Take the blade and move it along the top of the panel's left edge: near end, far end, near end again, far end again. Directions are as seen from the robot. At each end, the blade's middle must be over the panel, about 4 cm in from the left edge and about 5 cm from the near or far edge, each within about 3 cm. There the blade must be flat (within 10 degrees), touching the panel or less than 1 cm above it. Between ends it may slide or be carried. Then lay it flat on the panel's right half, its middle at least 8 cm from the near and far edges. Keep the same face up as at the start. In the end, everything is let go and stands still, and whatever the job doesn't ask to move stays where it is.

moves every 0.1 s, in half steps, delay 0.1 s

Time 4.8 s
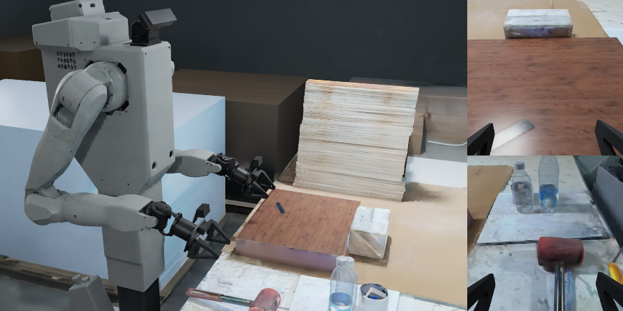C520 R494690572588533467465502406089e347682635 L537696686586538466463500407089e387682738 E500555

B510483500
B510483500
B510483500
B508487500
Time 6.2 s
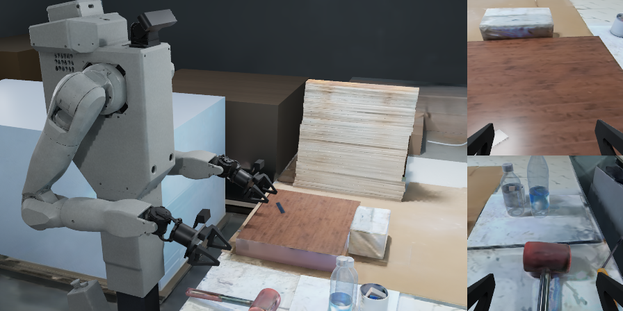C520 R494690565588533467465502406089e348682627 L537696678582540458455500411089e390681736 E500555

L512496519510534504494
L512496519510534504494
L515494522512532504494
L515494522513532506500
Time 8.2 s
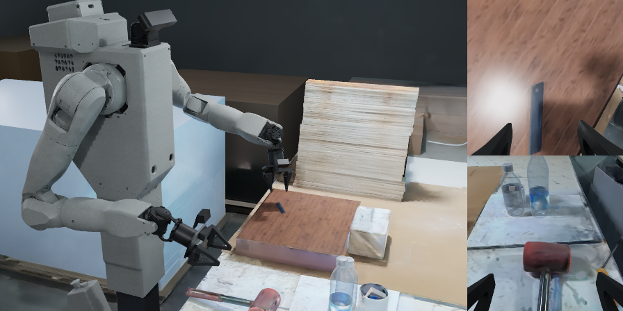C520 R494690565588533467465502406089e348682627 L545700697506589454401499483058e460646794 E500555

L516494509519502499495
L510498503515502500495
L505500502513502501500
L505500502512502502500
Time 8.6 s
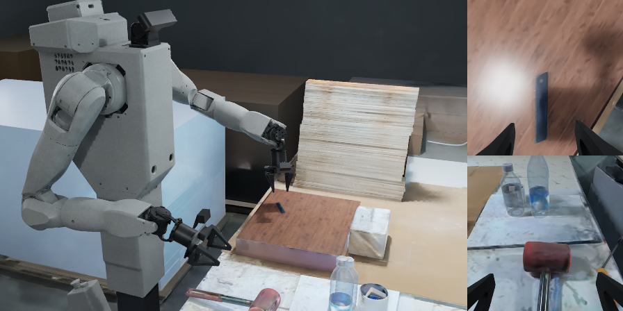C520 R494690565588533467465502406089e348682627 L546701698504594465401499485053e467642794 E500555

L509510501506500500500
L509518501
L503522501
L497522497
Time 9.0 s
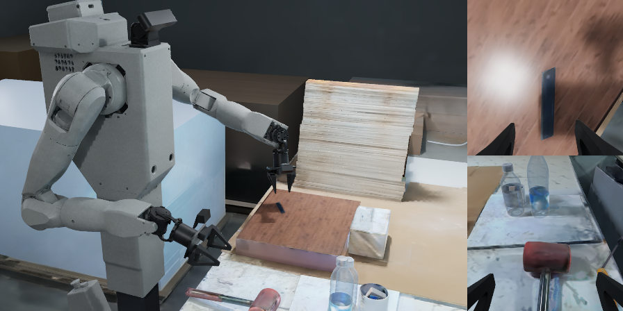C520 R494690565588533467465502406089e348682627 L548702699505595470401501485053e470642793 E500555

L497520497
L497518499
L497514499
L497516499
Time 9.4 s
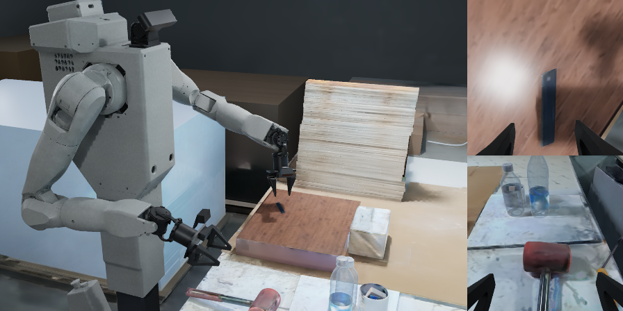C520 R494690565588533467465502406089e348682627 L548705699505595469401500485053e469644792 E500555

L495518498
L497516499
L497510499e503496501
L497506499e503494503
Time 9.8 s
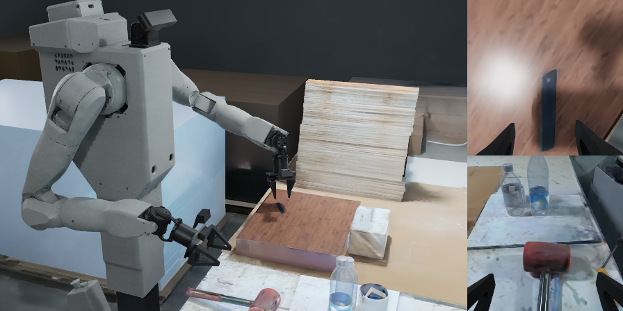C520 R494690565588533467465502406089e348682627 L548708698505595469401501485053e469645791 E500555

L496502500
hold
hold
hold
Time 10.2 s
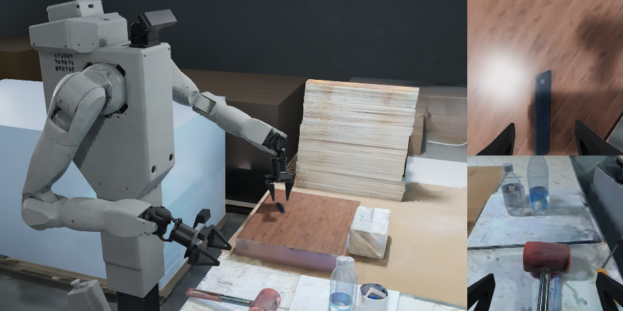C520 R494690565588533467465502406089e348682627 L547710698504595470401500485053e469645791 E500555

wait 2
L502504499
L501510497500502500500
L499512498
L499514496500504500500
L500514496
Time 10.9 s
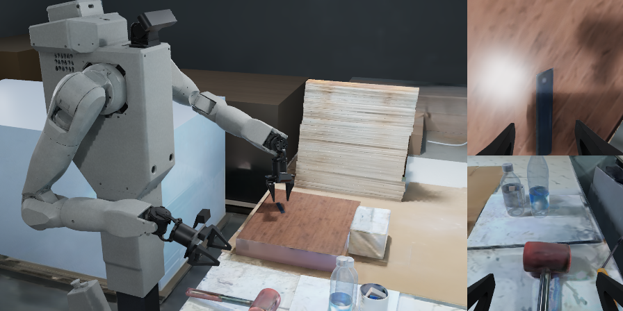C520 R494690565588533467465502406089e348682627 L547711699504595470401500486053e469644791 E500555

L501512497
L500512496
L500516494500504500500
L498514494
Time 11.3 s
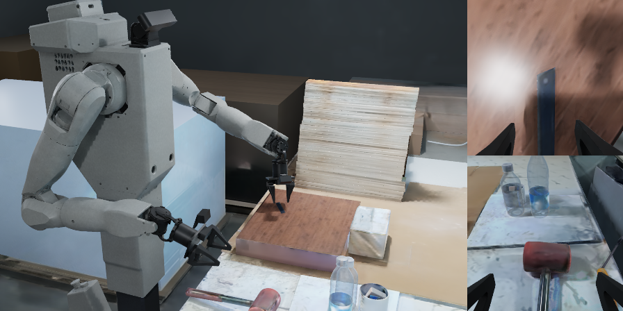C520 R494690565588533467465502406089e348682627 L547713699504595470401500488053e469645791 E500555

L498510494
L500510496
L501512497
L499512496
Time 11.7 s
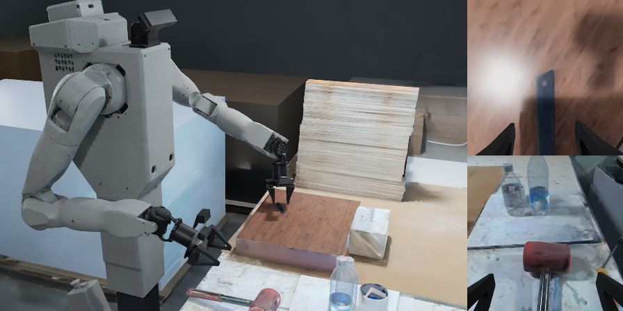C520 R494690565588533467465502406089e348682627 L547715698503595470401500489053e469646790 E500555

L499514496
L499514496
L499514496
L499512496
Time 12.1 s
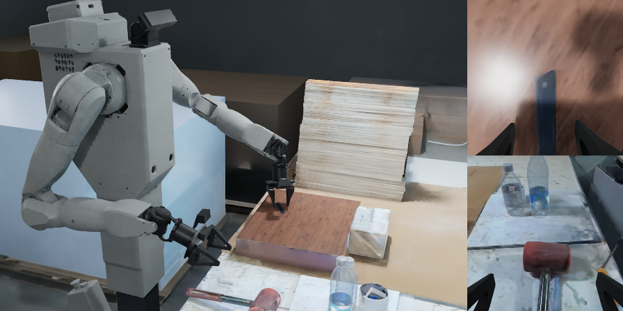C520 R494690565588533467465502406089e348682627 L547717698503595470401499489053e469647790 E500555

L499514498
L499514496
L500500500
hold
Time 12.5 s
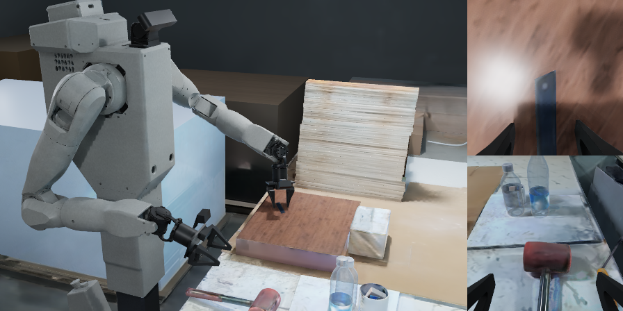C520 R494690565588533467465502406089e348682627 L547718698503595469401499489053e469647790 E500555

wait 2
L499506498
L502506499
L498506501
L497506499
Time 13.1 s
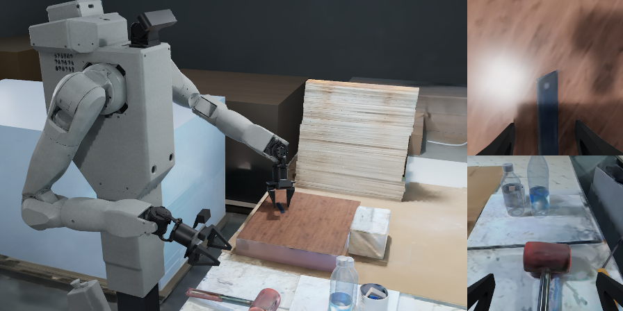C520 R494690565588533467465502406089e348682627 L548718698503595470401500489053e469647789 E500555

L497506499
L497504499
L497506499
L497504499
L497504499
L497504499
L499504498500500500461
L499502498500500500461
L490502497500500504476
hold
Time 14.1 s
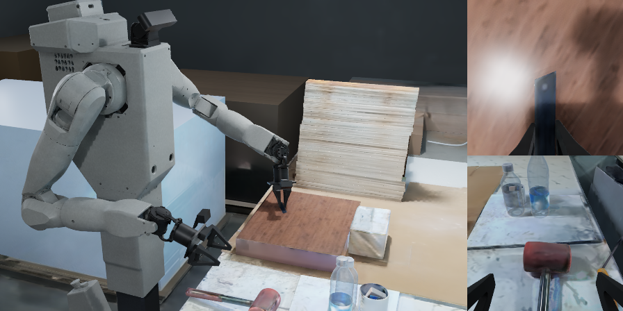C520 R494690565588533467465502406089e348682627 L549718698505595470401501489018e469647789 E500555

hold
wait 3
L502486499500500500495
L501474502500500500508
L508472525499506498500
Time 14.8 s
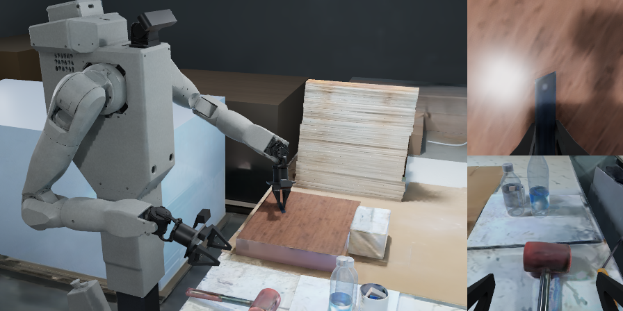C520 R494690565588533467465502406089e348682627 L547717697503595469401499489017e469647790 E500555

L514478552499510498500
L524480598503516497500
L523484622504522499500
L522500636506524498500
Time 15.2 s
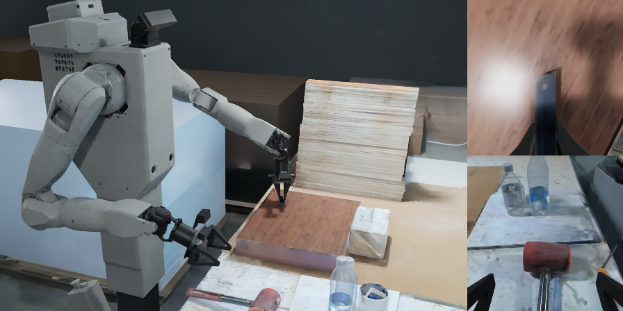C520 R494690565588533467465502406089e348682627 L549712707500594467400499499017e470639795 E500555

L524516637506524498500
L515524608504520500500
L513520581503514501500
L508514536502508499500
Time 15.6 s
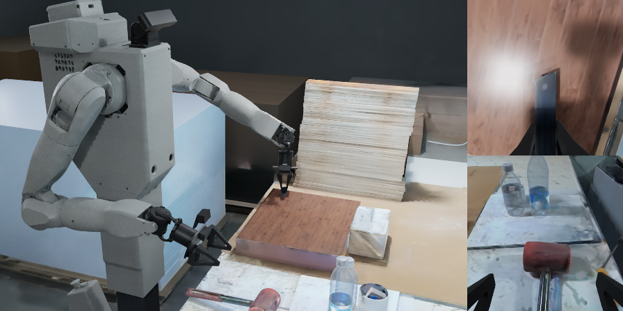C520 R494690565588533467465502406089e348682627 L553714730495595469401500515017e469626802 E500555

L504514516
L501508502
hold
L505498502
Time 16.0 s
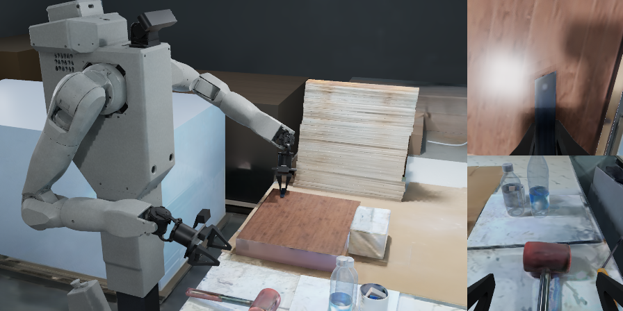C520 R494690565588533467465502406089e348682627 L553717733494595470401499517017e469626802 E500555

L505498502
L505498502
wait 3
L504494499
L507488497
L530482488
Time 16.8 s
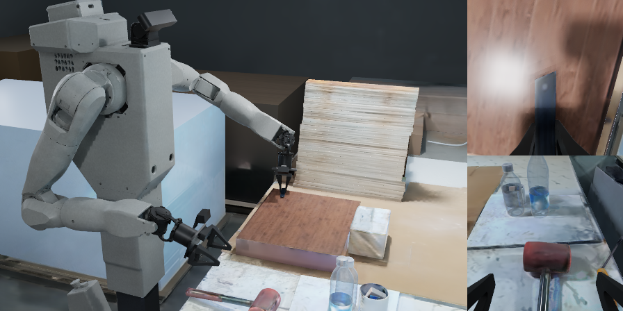C520 R494690565588533467465502406089e348682627 L553717733494595470401499517017e470627802 E500555

L553478481
L572480471496498495500
L570486466495498498500
L567494467
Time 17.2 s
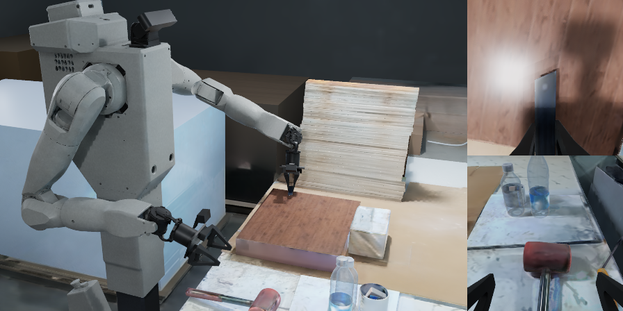C520 R494690565588533467465502406089e348682627 L562714731494595471401499517017e473632797 E500555

L566494465
L575492462
L568492466
L572494465
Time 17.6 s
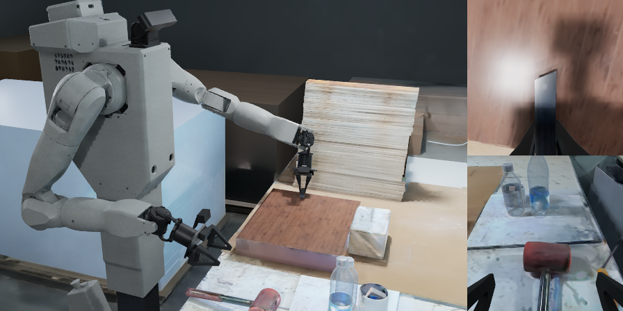C520 R494690565588533467465502406089e348682627 L574715727493595471401498516017e481640787 E500555

L563494469
L571494463
L562492467
L588494456
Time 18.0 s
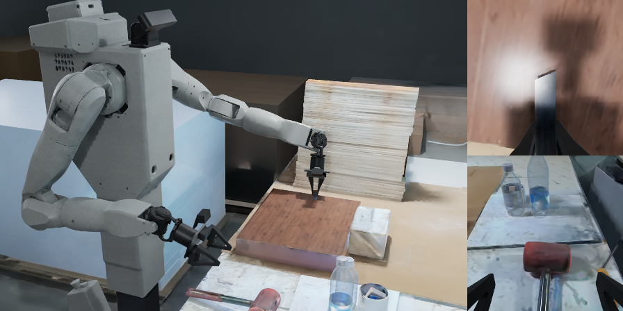C520 R494690565588533467465502406089e348682627 L586715722493595470401498516017e489645776 E500555

L609500448
L633506441e602504352
L626508437e599494349
L616510439e597482348
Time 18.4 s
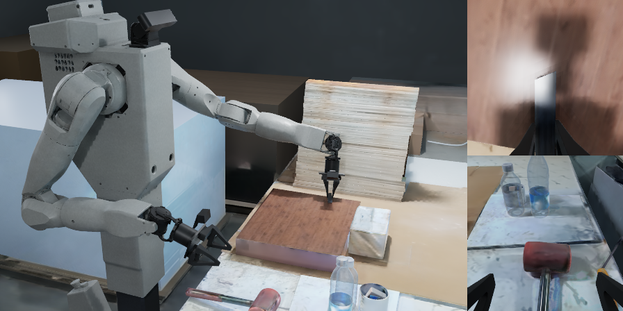C520 R494690565588533467465502406089e348682627 L603717717494595470401499516017e502647759 E500555

L585508449e573482381
L557506460e550484415
L526498473e523492461
L505488485
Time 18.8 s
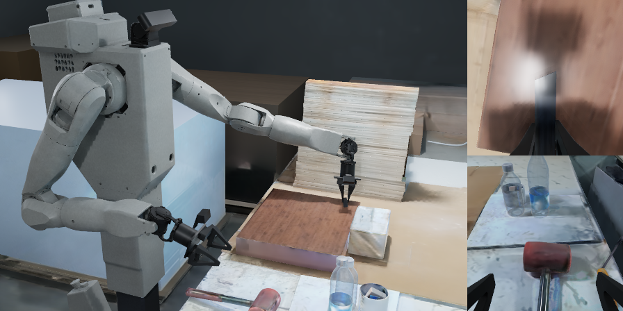C520 R494690565588533467465502406089e348682627 L614718711494595470401499516017e511646745 E500555

L470490510
L447490530
L411490553
L387492567
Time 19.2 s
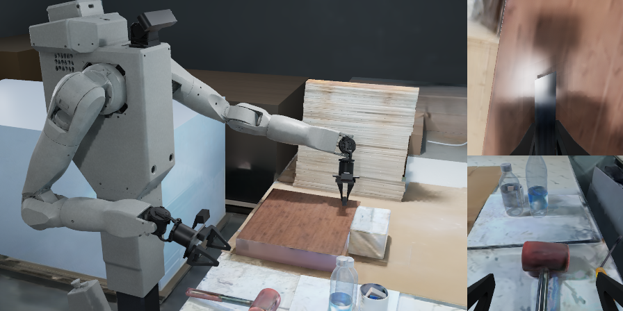C520 R494690564588533467464502407089e348682628 L609715708495595468402501518017e507647751 E500555

L364496570e394494653
L364498564e396484643
L379500553e409478623
L379500553e413470615
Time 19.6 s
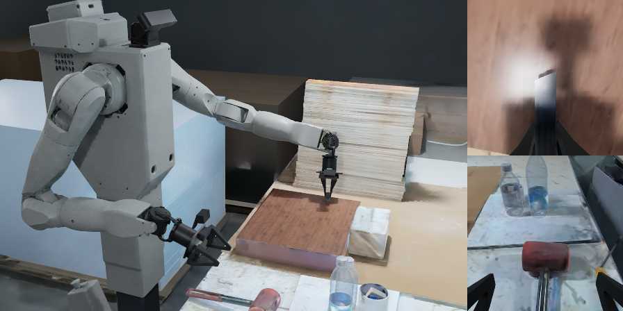C520 R494690564588533467464502407089e348682628 L594714716495595468401500517017e495647769 E500555

L394500547e423468598
L398500546e427462592
L406502540e435460580
L411506540e439456574
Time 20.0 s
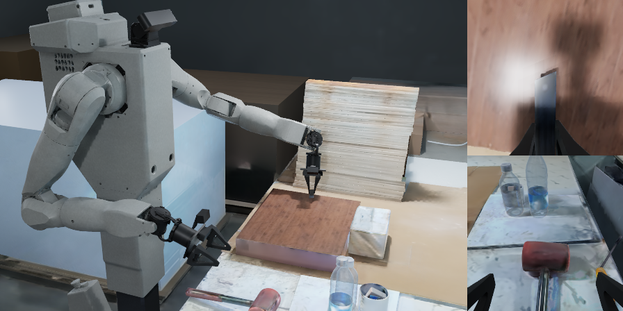C520 R494690564588533467464502407089e348682628 L579713722495595468401500517017e484643783 E500555

L416508538e446454565
L420510537e451452561
L423512533e455450555
L423516533
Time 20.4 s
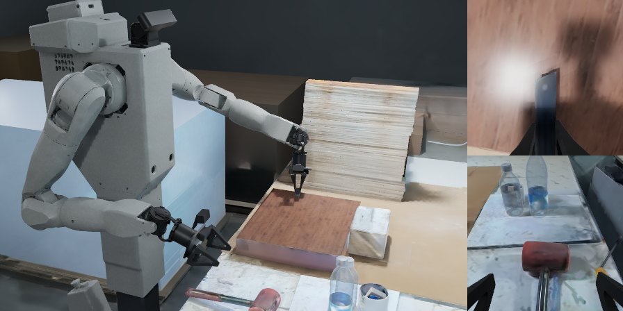C520 R494690564588533467464502407089e348682628 L565714727495595468401501517017e475636794 E500555

L427518532
L447514524
L468514517
L486512508
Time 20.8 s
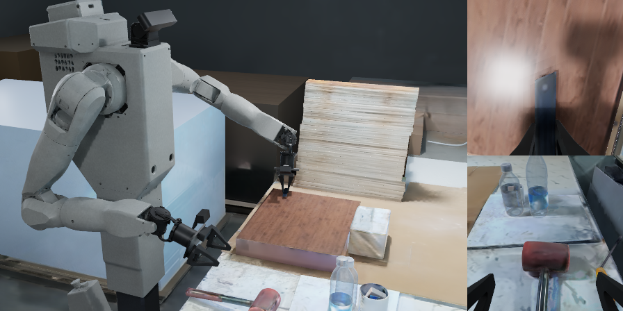C520 R494690564588533467464502407089e348682628 L554717732494595470402499517017e470628801 E500555

L502496499
L505486496
L528480489
L551476477
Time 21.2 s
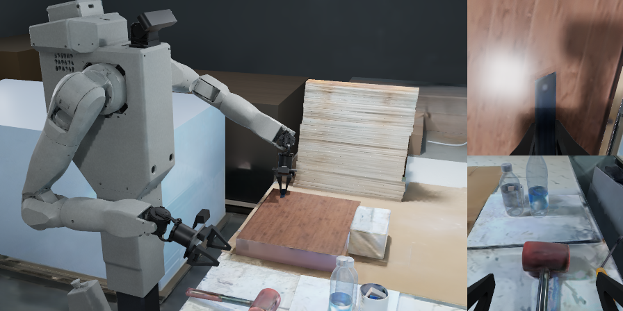C520 R494690564588533467464502407089e348682628 L553717733492595470402498518017e470629801 E500555

L572480471
L574486464
L568494464
L568492464
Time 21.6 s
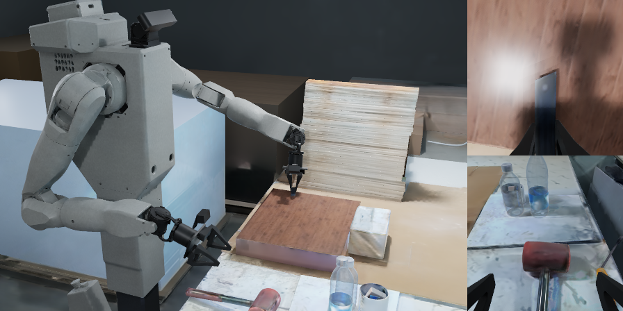C520 R494690564588533467464502407089e348682628 L564715730493595471401498517017e475635794 E500555

L574490464
L568490466
L572494465
L563494468
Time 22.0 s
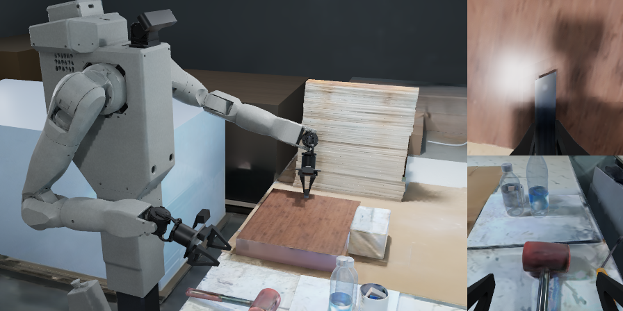C520 R494690564588533467464502407089e348682628 L577715725493595471401498517017e483643784 E500555

L572494465
L562492467
L589492458
L608500448
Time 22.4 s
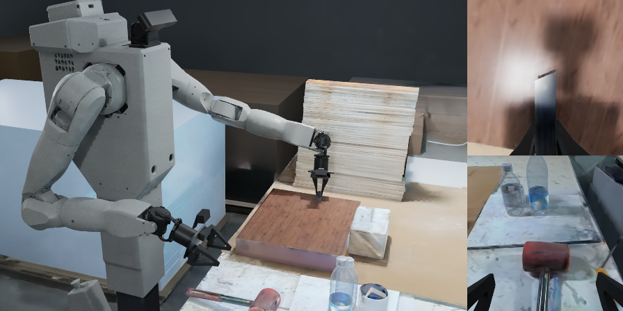C520 R494690564588533467464502407089e348682628 L589715721493595470401498516017e492647772 E500555

L635506439e604502351
L625508435e601492348
L617510436e596482347
L587508448e575480380
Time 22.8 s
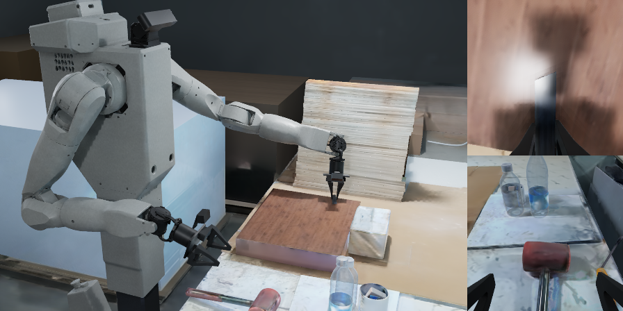C520 R494690564588533467464502407089e348682628 L605718716494595470401499516017e503648757 E500555

L559506459e551482413
L531500470e526490453
L511496485
hold
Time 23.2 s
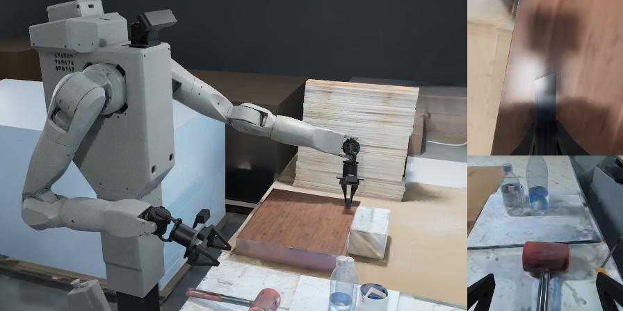C520 R494690564588533467464502407089e348682628 L615717708495595469401500517017e513645742 E500555

L499504507
L498502505
L500500504
hold
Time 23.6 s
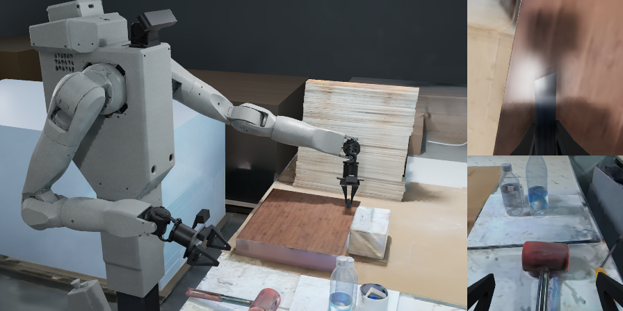C520 R494690564588533467464502407089e348682628 L615718708494595469401500517017e513645741 E500555

hold
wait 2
L497496499
L496494495
L481488480
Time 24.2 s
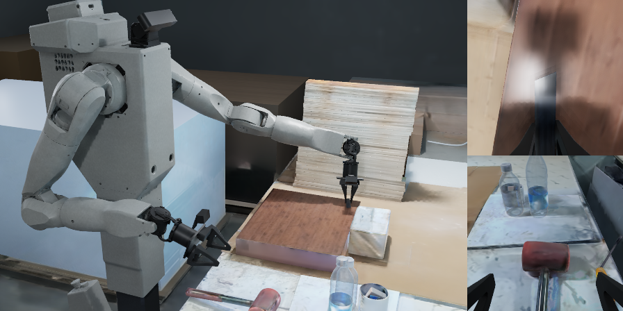C520 R494690564588533467464502407089e348682628 L615718708494595469402500517017e512645742 E500555

L465484462
L439484434
L422486419
L413494412
